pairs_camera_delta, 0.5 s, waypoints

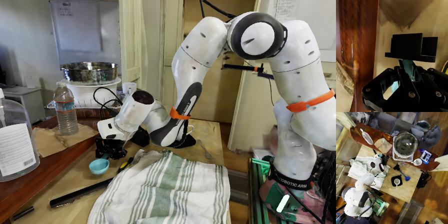R -261 187 734, -54 68 50, 83 54 15, 21. Camera 507, 5 -93 -37

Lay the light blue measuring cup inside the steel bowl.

position x=+112 y=-171 z=-51 rotation rx=+3.1 ry=-2.7 rz=+0.2 grip=-21
